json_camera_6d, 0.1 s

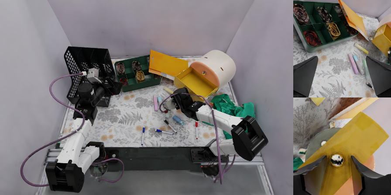R 227 -31 964, 0 -36 93, -46 -83 -32, 45. L -172 -71 861, 40 -68 62, 82 -4 -57, 90. Camera 955, -2 -52 -86
{"right": {"position": [0.227, -0.031, 0.964], "rotation": [-0.888, 0.427, 0.170, -0.460, -0.827, -0.322], "gripper": 0.045}, "left": {"position": [-0.172, -0.071, 0.861], "rotation": [-0.415, -0.731, -0.542, 0.819, -0.041, -0.573], "gripper": 0.090}}

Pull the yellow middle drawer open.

{"right": {"position": [0.225, -0.028, 0.967], "rotation": [-0.887, 0.437, 0.151, -0.462, -0.830, -0.313], "gripper": 0.046}, "left": {"position": [-0.172, -0.071, 0.861], "rotation": [-0.415, -0.731, -0.542, 0.819, -0.040, -0.573], "gripper": 0.090}}
